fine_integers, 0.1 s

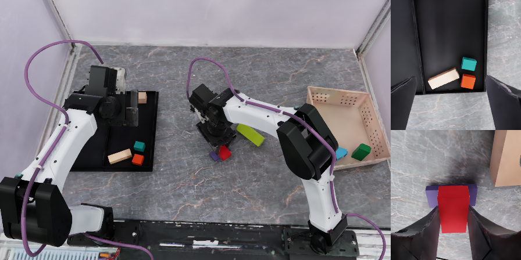R 277 -24 39, 14 6 -99, 59 -80 3, 31. L 300 274 160, 56 -1 -83, 0 -100 1, 83. Camera -184 24 955, 50 3 -87, 4 -100 -1
27696,-2379,3875,-29627,-9766,-2314,3129,30010,27387,15995,29948,5,9245,8313

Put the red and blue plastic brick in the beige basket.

28440,-5599,7680,-29356,-10087,-2601,0,30069,27144,15978,29977,-74,9225,8400
